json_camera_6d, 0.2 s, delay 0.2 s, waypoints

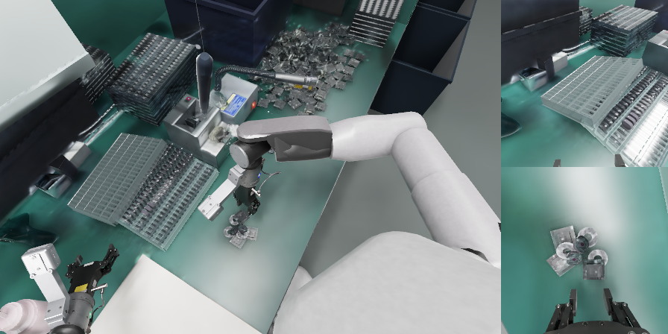R -17 113 847, -5 59 80, -67 -61 41, 34. L -373 210 711, -23 -40 89, 95 -28 12, 70. Camera 879, 0 -48 -88
{"right": {"position": [-0.017, 0.113, 0.847], "rotation": [-0.739, 0.519, -0.429, -0.672, -0.615, 0.413], "gripper": 0.034}, "left": {"position": [-0.373, 0.210, 0.711], "rotation": [-0.200, -0.871, -0.448, 0.953, -0.279, 0.116], "gripper": 0.070}}

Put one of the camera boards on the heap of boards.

{"right": {"position": [-0.022, 0.117, 0.846], "rotation": [-0.719, 0.538, -0.441, -0.695, -0.583, 0.421], "gripper": 0.034}, "left": {"position": [-0.373, 0.210, 0.711], "rotation": [-0.200, -0.871, -0.448, 0.953, -0.279, 0.116], "gripper": 0.070}}
